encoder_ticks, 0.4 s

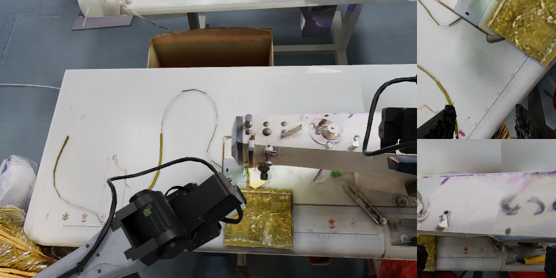R joints -14 77 99 -85 -6 -11, 272 -278 314, 45 -1 -89, -3 -100 -1, 94. L joints -54 64 60 -71 -17 8, 168 84 181, 39 -4 -92, -80 -51 -32, 48. Camera 0 -6 864, 42 10 -90, 5 -99 -9
1892,2929,3176,1079,1985,1922,94,1432,2777,2736,1245,1856,2137,48

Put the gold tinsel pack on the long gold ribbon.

1892,2929,3176,1079,1985,1922,94,1258,2965,2709,1380,1811,2248,32
